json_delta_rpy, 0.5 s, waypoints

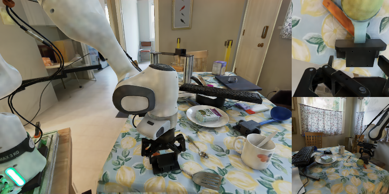R 472 -210 47, 0 0 -100, 95 -32 0, 88. Camera 289 -526 482, 35 83 -43, 91 -41 -6

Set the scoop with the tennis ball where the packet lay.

{"arm": {"position": {"x": 7.0, "y": -4.6, "z": -10.0}, "rotation": {"roll": 0.1, "pitch": 0.3, "yaw": 1.0}}}
